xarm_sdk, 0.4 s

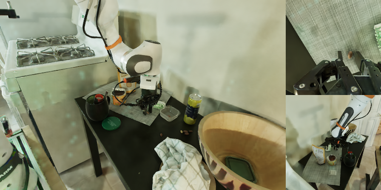R 564 -5 20, -3 -1 -100, 99 -16 -2, 31. Camera 102 -418 505, 61 59 -53, 72 -70 4
arm.set_servo_cartesian([564.0, -4.6, 19.7, -178.6, 0.6, 81.0])
arm.set_gripper_position(300)

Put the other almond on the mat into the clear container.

arm.set_servo_cartesian([569.1, -4.9, 14.4, -179.6, 0.1, 80.1])
arm.set_gripper_position(302)
